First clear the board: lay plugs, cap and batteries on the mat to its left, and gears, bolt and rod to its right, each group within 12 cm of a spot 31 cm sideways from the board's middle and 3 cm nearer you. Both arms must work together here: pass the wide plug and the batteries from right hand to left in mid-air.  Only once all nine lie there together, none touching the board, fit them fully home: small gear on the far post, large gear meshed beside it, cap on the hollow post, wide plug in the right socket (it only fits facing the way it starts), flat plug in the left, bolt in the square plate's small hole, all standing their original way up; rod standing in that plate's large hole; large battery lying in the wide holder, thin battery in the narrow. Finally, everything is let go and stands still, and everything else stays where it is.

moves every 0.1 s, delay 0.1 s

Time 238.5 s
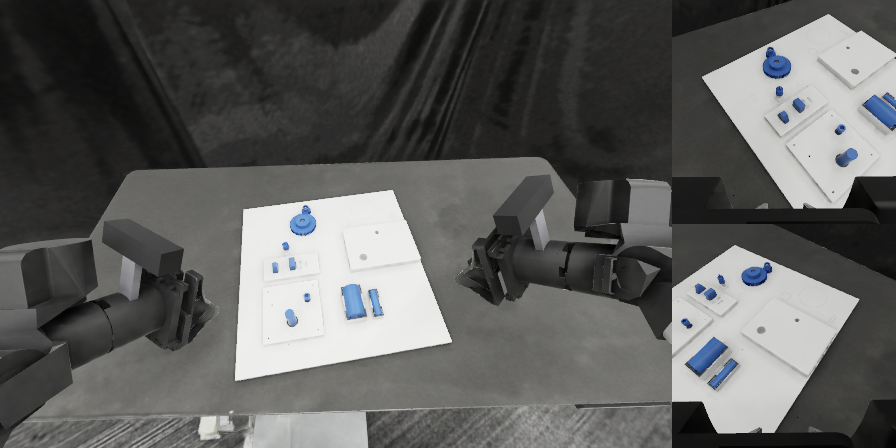C553 R547608305445562556571500570040 L449607290537566565587498451031

L496499490503505499500
L498500490502504499500
L501501490502503499500
L503501490
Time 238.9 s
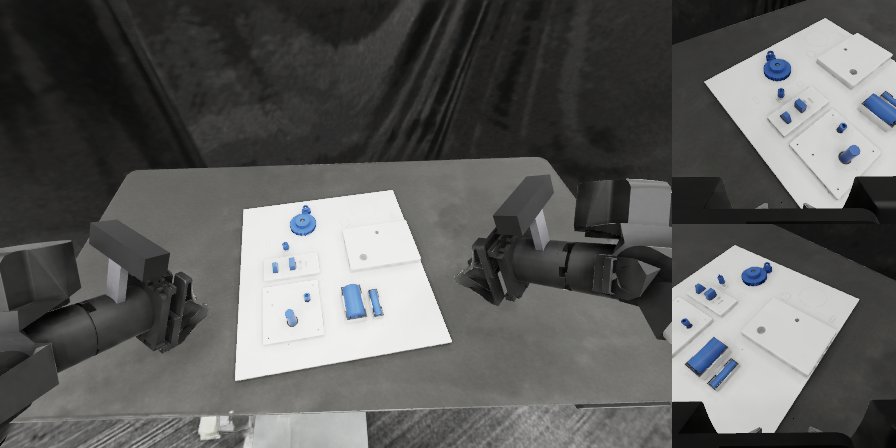C553 R547608305445562556571500570040 L447607290540565565586499449031

L503502490
L502501491
L502501491
L501500493
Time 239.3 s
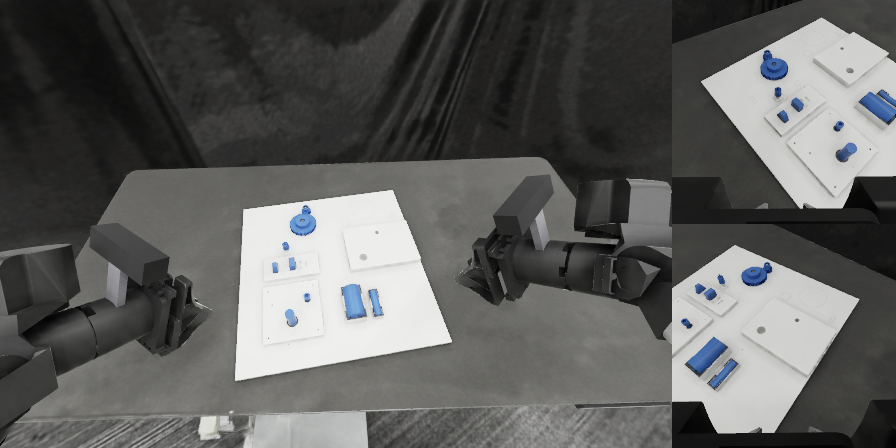C553 R547608305445562556571500570040 L448607288541564565585499448031

L500500497
hold
hold
hold
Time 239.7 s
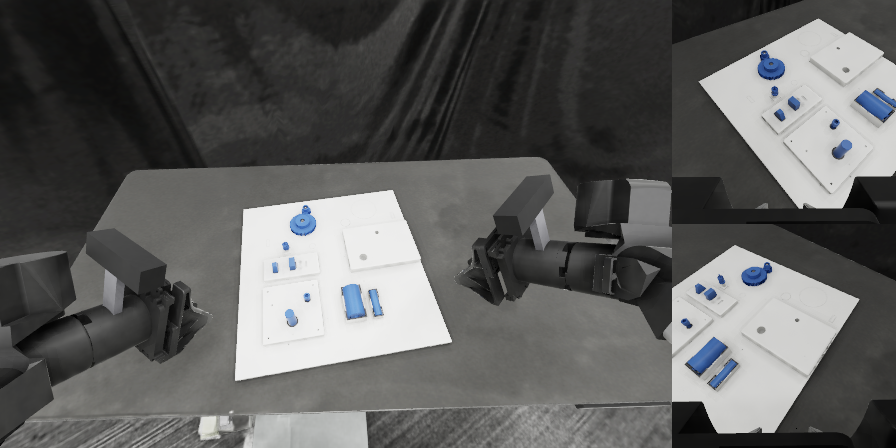C553 R547608305445562556571500570040 L448607287541564565585499448031

hold
hold
hold
hold
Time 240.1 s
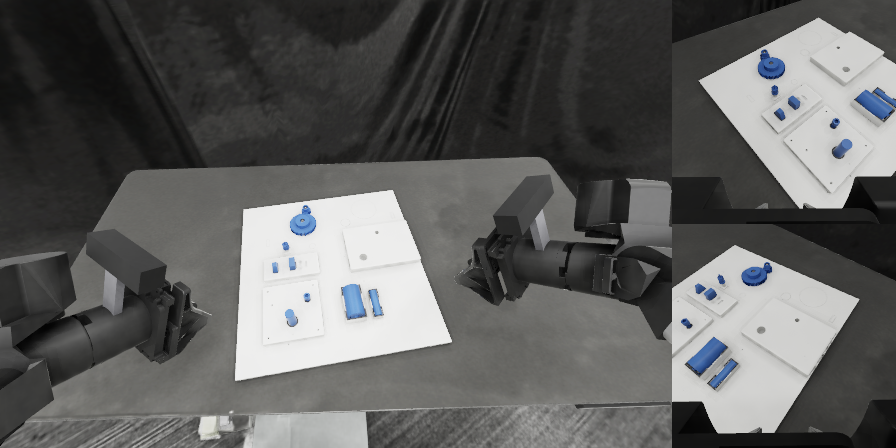C553 R547608305445562556571500570040 L448607287541564565585499448031

hold
hold
hold
hold
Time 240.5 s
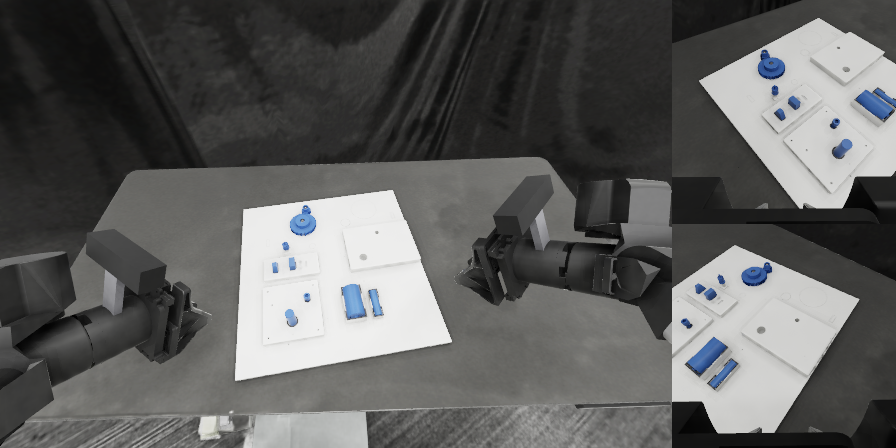C553 R547608305445562556571500570040 L448607287541564565585499448031

hold
hold
hold
hold
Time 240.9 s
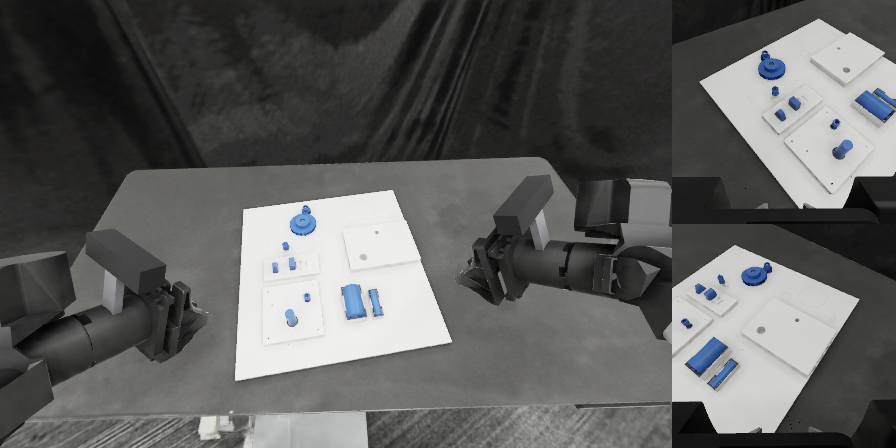C553 R547608305445562556571500570040 L448607287541564565585499448031

done
